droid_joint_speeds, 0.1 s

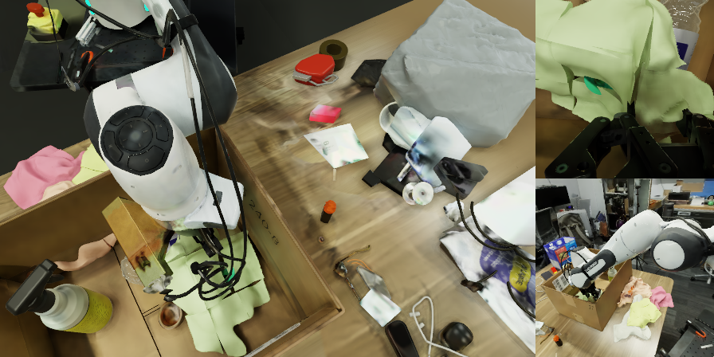R joints 13 48 8 -84 -6 129 -100, 667 243 122, -4 2 -100, -85 -53 2, 41. Camera 876 348 739, -45 3 -89, 7 100 0

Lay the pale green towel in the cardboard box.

[-0.01, 0.01, 0.02, 0.01, -0.02, -0.01, 0.01, 0.97]
